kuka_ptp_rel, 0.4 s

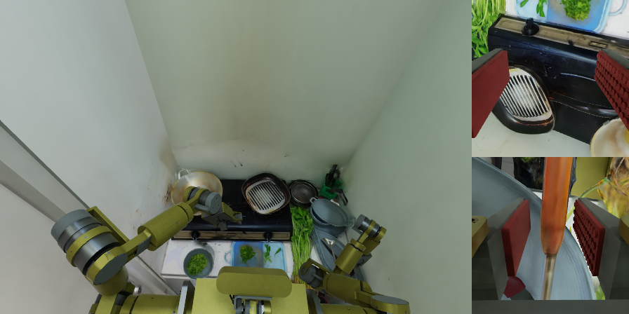R joints -67 108 -64 115 -30 -140 -47, 258 -476 113, -20 17 -97, -15 97 20, 31. L joints -86 101 56 -107 155 46 149, 353 68 421, 17 -35 -92, -13 92 -37, 60. Camera -69 28 1361, 65 4 -76, 5 -100 0

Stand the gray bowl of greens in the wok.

R: PTP_REL {A1 1.27, A2 -0.02, A3 -0.45, A4 0.33, A5 -0.81, A6 -1.54, A7 0.21}
R: GRIP(35.9)
L: GRIP(61.8)
